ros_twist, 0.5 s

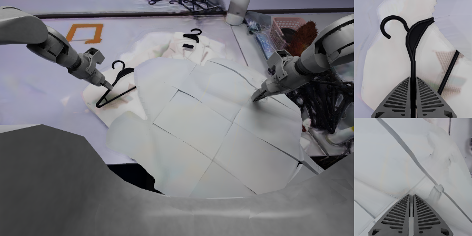R 287 -319 145, 27 5 -96, 21 -98 0, 7. L 406 385 90, 35 -6 -94, -43 -90 -10, 11. Base. Head 0 59. Camera -111 26 653, 51 1 -86, 0 -100 -1

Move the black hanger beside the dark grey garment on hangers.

right_twist: {linear: {x: -0.002, y: 0.000, z: -0.022}, angular: {x: 0.00, y: 0.00, z: 0.00}}
right_gripper: {position: 0.007}
left_twist: {linear: {x: 0.000, y: 0.000, z: 0.000}, angular: {x: 0.00, y: 0.00, z: 0.00}}
left_gripper: {position: 0.000}
cmd_vel: {linear: {x: 0.000, y: 0.000}, angular: {z: 0.000}}
head: {pan: 0.00, tilt: 0.00}
